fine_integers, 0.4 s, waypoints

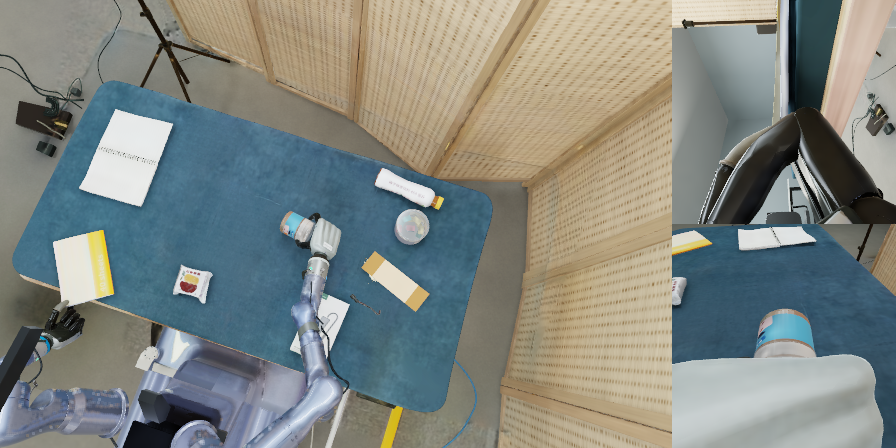R 584 -148 85, 14 82 -55, 99 -16 0, 68, tips -16 87 126, -28 140 141, -29 80 83, -46 75 78, -61 73 66. L 170 465 11, 91 41 -3, -5 3 -100, 7, tips 10 98 106, 33 107 138, 31 75 86, 43 76 68, 56 77 54. Camera 321 -333 1385, 23 8 -97, 32 -95 0
58427,-14808,8460,-17754,-15066,-9599,6808,-1598,8660,12598,-2775,14040,14147,-2881,8045,8300,-4649,7515,7775,-6111,7297,6613,17012,46533,1093,-13804,9351,-8434,662,1025,9782,10641,3252,10706,13773,3148,7548,8635,4252,7570,6809,5625,7720,5411

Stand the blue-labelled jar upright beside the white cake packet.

58794,-14996,9094,-17823,-15067,-9736,2383,-1600,8654,12604,-2776,14038,14146,-2879,8046,8296,-4649,7515,7775,-6111,7297,6613,16975,46322,825,-13832,9339,-8459,0,1052,9757,10718,3253,10707,13774,3147,7548,8634,4252,7570,6808,5625,7720,5411
